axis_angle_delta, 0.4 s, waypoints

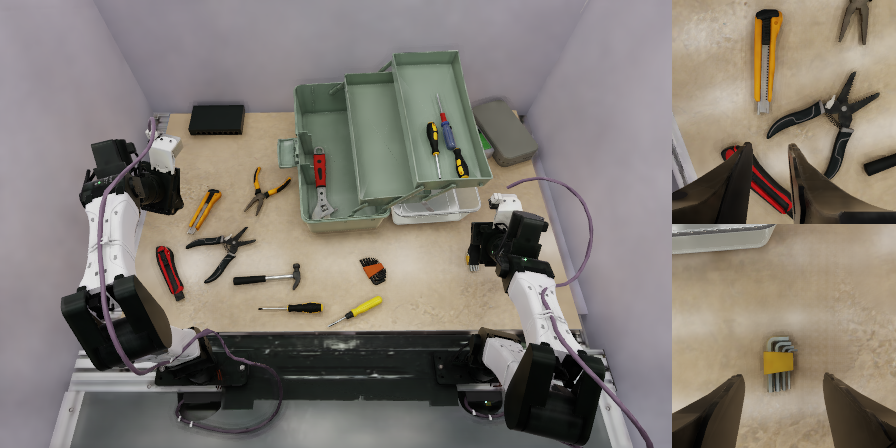R 260 -347 85, 70 -1 -71, -1 -100 0, 56. L 337 377 184, 61 -17 -77, -27 -96 0, 28. Camera -161 15 972, 48 -1 -88, -1 -100 0

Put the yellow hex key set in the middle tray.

right position: 0.2 0.4 -6.9; rotation: 0.11 0.41 0.90 0.8; gripper: 5.7
left position: 0.0 0.0 0.0; rotation: -0.22 0.79 -0.57 0.1; gripper: 2.8
